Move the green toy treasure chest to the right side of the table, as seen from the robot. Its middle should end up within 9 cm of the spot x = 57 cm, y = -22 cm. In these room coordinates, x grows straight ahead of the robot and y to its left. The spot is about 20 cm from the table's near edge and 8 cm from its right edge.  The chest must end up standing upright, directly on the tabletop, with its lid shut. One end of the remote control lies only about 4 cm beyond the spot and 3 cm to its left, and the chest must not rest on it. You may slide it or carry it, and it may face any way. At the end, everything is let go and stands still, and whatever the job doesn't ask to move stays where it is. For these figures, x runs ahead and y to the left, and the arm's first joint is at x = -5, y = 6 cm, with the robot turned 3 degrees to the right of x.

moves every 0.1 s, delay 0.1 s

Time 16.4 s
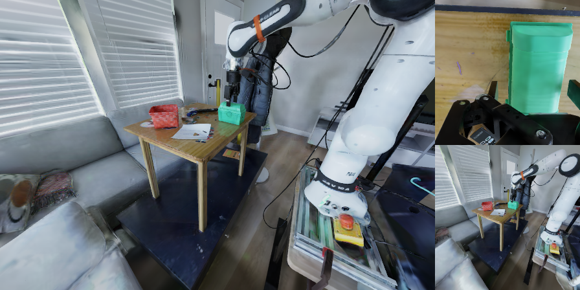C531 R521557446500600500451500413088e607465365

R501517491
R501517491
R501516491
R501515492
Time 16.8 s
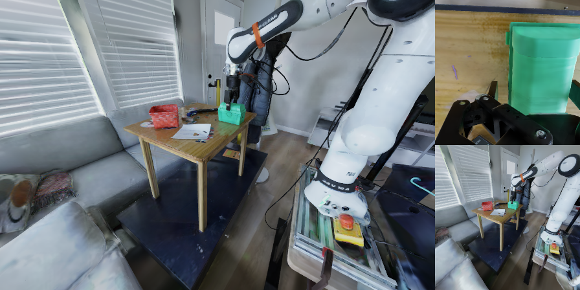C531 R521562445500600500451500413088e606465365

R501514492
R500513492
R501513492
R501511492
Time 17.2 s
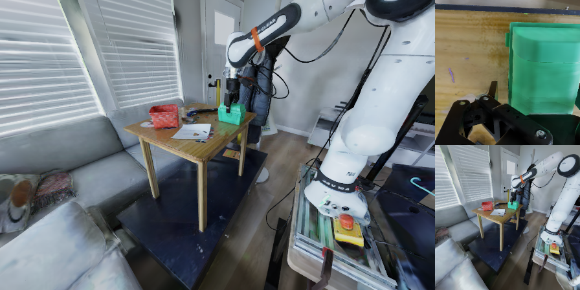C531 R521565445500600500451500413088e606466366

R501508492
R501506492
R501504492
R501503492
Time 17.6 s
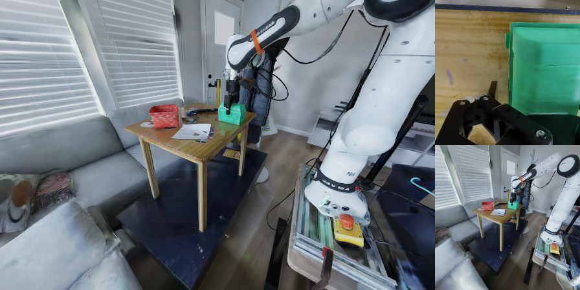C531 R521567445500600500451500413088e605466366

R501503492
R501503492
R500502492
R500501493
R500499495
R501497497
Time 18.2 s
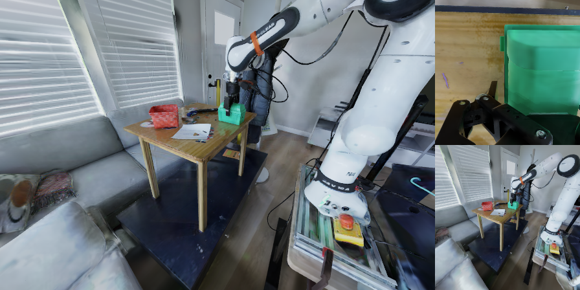C531 R521568444500600500450500413088e605466366

R501497498
R501497499
hold
hold
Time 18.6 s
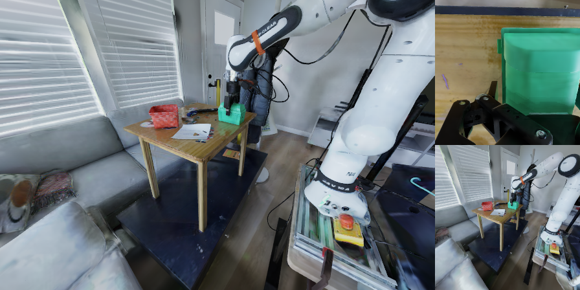C531 R521567443500600500449500414088e606465365

hold
hold
hold
R500501501500500499460
R500501501500500499460
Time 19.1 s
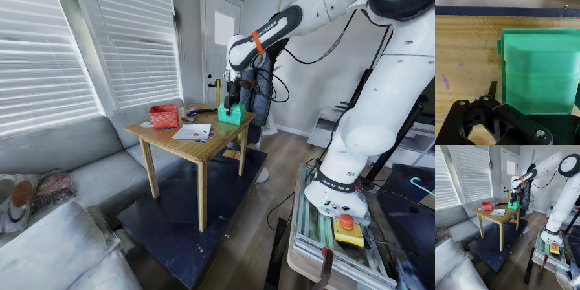C531 R522567443500600500449500414086e607465365

R500501501500500499460
R500501501500500499460
R500501501500500499460
R500501501500500499460
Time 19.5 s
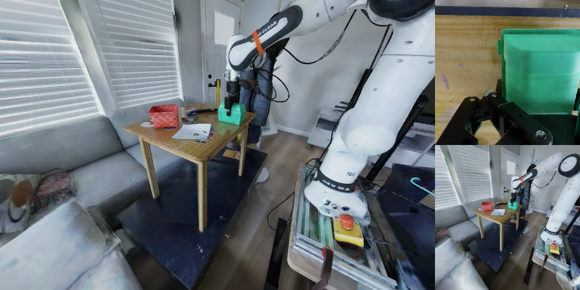C531 R522567443500600500449500414074e607465365

R500501501500500499460
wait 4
R500491503
R500482505
R501476513
R502473520
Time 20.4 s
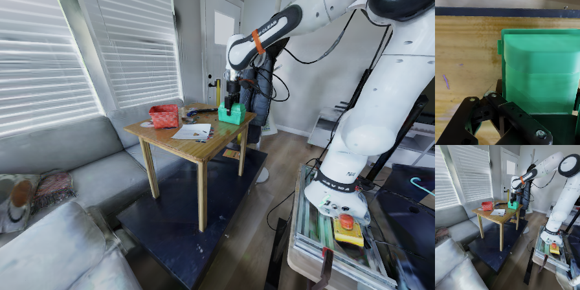C531 R522566443500600500449500414074e606465365

R503478519
R504486515
R503492510
R502494507
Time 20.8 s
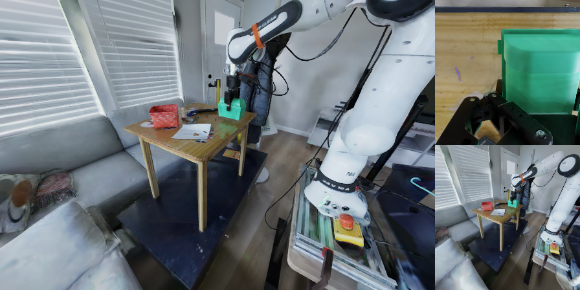C531 R522561447500600500448501415074e606466366

R502494506
R502493505
R503493505
R502495503
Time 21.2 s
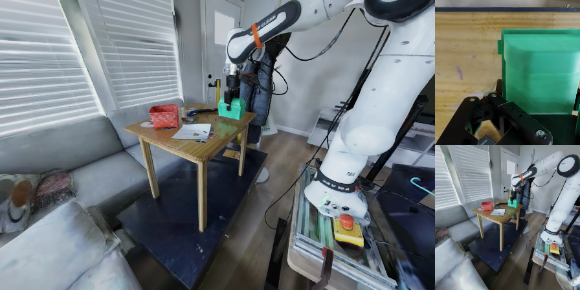C531 R522561448501600500448501415074e606466366

R502498502
hold
hold
hold
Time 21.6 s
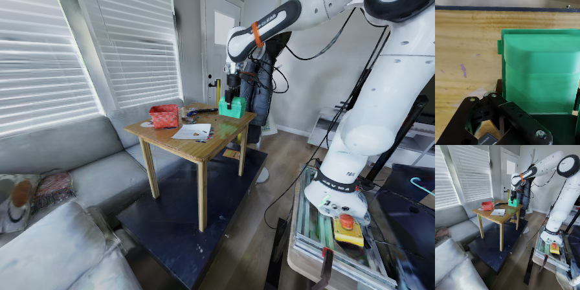C531 R522560449501600500449501414074e606466366

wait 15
R501499509
R502499520
R504499534
R504499547
R502499548
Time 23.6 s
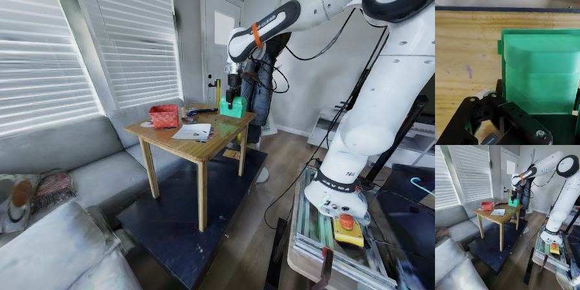C531 R524560452501600501449501414074e605466367

R500500550
R499500550
R497500544
R498501544
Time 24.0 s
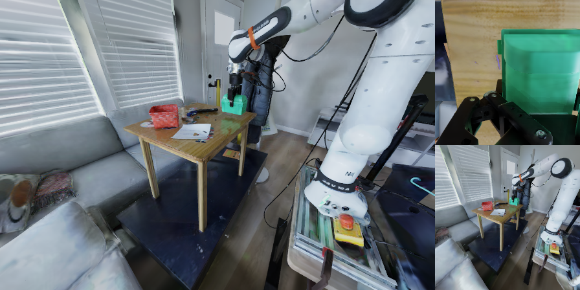C531 R527560466501600502449502414074e601468373

R498503541
R497504538
R497504533
R496506526
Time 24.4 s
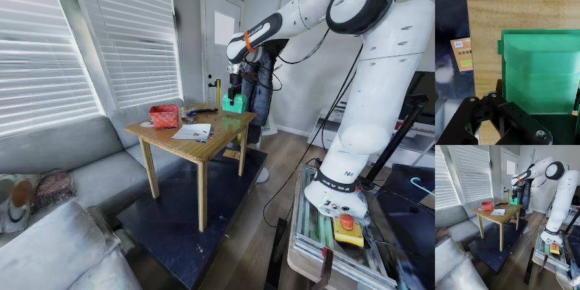C531 R528562476501600502449502414074e597471379

R495507520
R495508515
R495507512
R496507512
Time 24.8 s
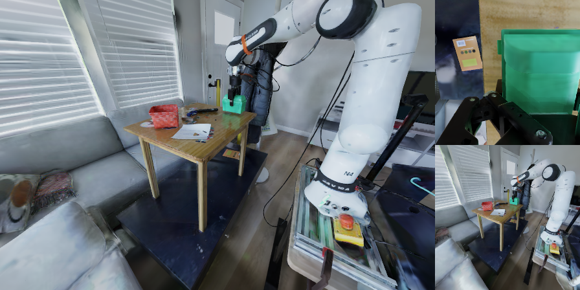C531 R529564481502600501449502414074e594473382

R496504510
R495505509
R495506508
R494505507
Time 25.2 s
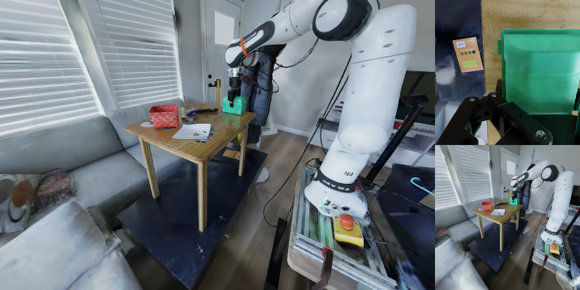C531 R529566482502600500449501414074e593474384

R494504508
R494503508
R494502508
R494502508
R494502508
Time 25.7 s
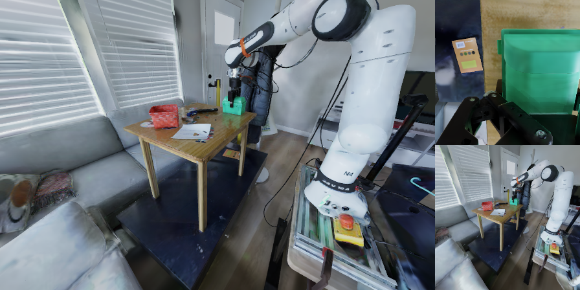C531 R529567482502600500449501414074e593474384

R495502507
R496502506
R498501504
R499501502
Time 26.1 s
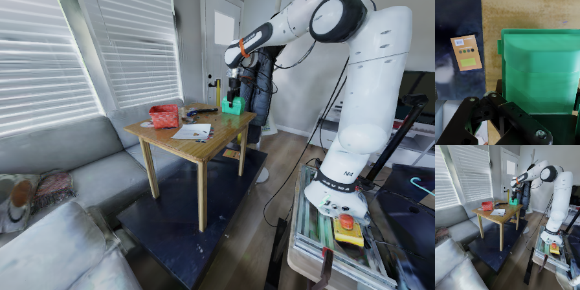C531 R528567483501600500449500414074e592475385

hold
hold
hold
R500501500500500500514
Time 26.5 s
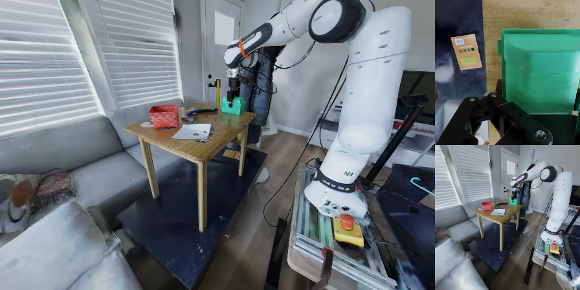C531 R528567484501600500449500414074e592475385

R500501499500500500514
R500501499500500500514
R501500499500500500507
R501499498
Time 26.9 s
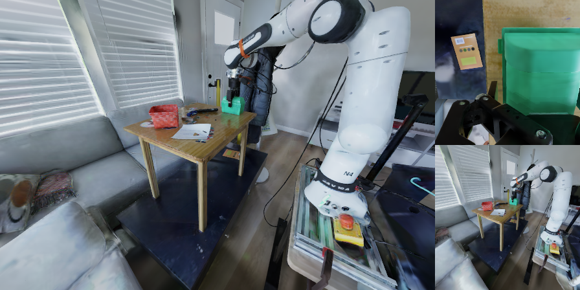C531 R527568484501600500449501414088e592475385

R501498498
R501498498
R501498498
R501498498
R501498498
R501498498
R501474498
R501451498
R502430497
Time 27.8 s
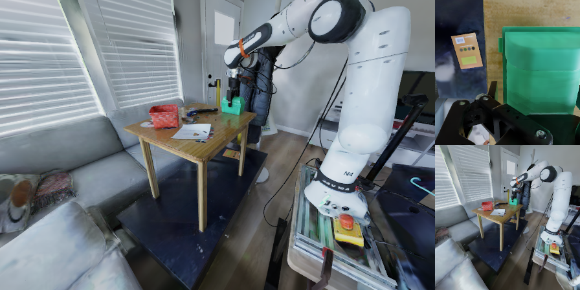C531 R527566485500600501449501414088e592475385

R503418497
R504439497
R504466498
R504491500498501497500
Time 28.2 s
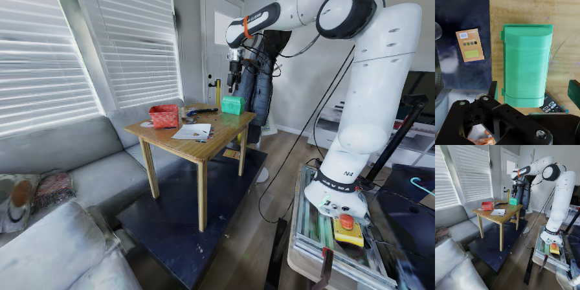C531 R527544484498600502450500414088e595473382

R504504500498501497500
R503506501498501497500
R503505501498501497500
R502503501499501497500
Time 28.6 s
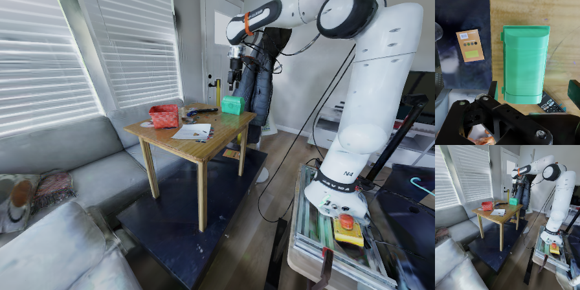C531 R527543483498600501450500414088e595473382

R501501502
R500499502
R500498502
R501498501
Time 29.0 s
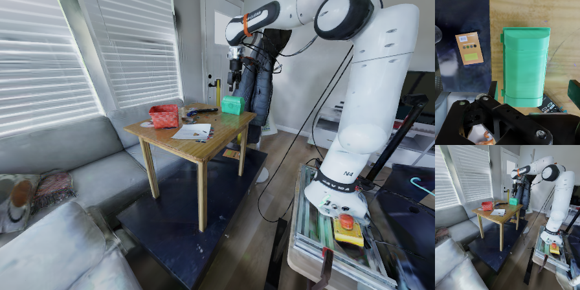C531 R527544484499600500450499414088e594473383

hold
hold
hold
hold
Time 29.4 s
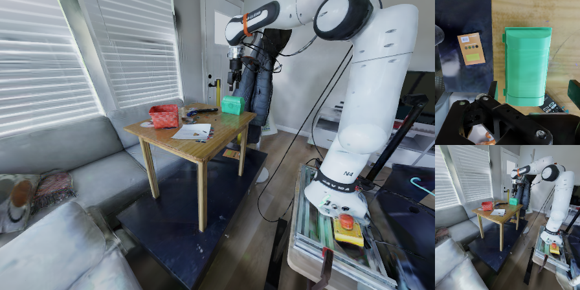C531 R528544484500600500449500414088e594473383

hold
hold
hold
hold
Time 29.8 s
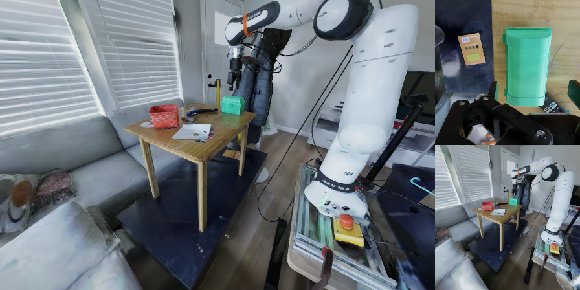C531 R528544484500600500449501414088e594473383

hold
hold
hold
hold
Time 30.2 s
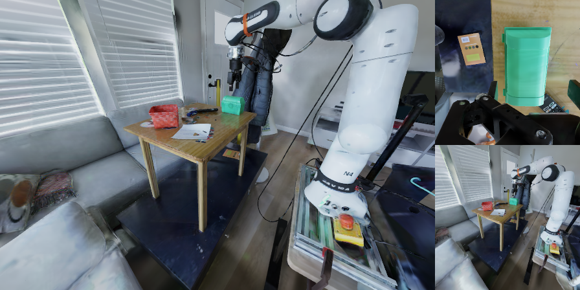C531 R528544484501600500449501414088e594473383

hold
hold
hold
hold
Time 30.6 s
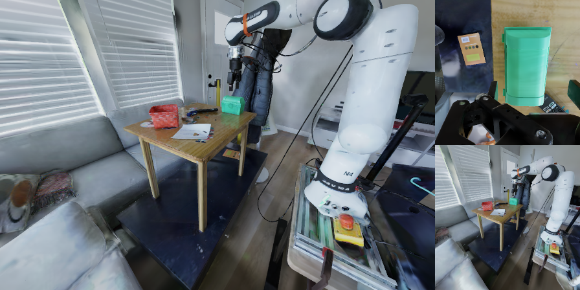C531 R527544484501600500449501414088e594473383

done
